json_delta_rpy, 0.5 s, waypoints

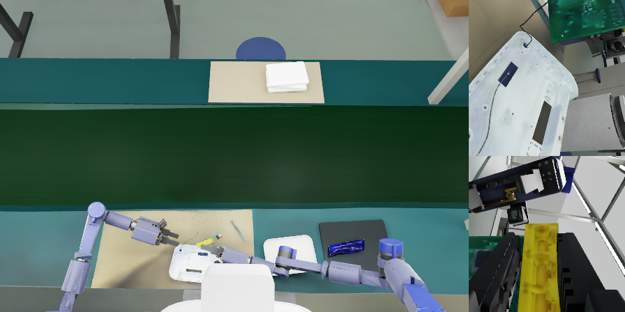R 309 121 148, 26 95 17, -23 -11 97, 16. L 346 235 106, -22 -92 -32, -51 -17 84, 82. Camera 44 -2 1351, 46 2 -89, 2 -100 -1

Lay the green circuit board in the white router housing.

{"right": {"position": {"x": 0.0, "y": 0.0, "z": -0.1}, "rotation": {"roll": 0.0, "pitch": 0.1, "yaw": 0.0}, "grip": 0.00}, "left": {"position": {"x": 16.4, "y": -43.3, "z": 15.2}, "rotation": {"roll": -13.0, "pitch": 33.6, "yaw": -2.0}}}
